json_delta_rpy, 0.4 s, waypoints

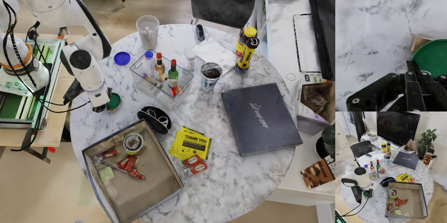R 315 -106 36, 0 1 -100, 35 94 1, 3. Camera 602 -595 974, -1 45 -89, 100 2 0

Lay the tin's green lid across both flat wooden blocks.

{"arm": {"position": {"x": -4.4, "y": -3.5, "z": -0.3}, "rotation": {"roll": -0.6, "pitch": 0.0, "yaw": 0.9}, "grip": 0.00}}
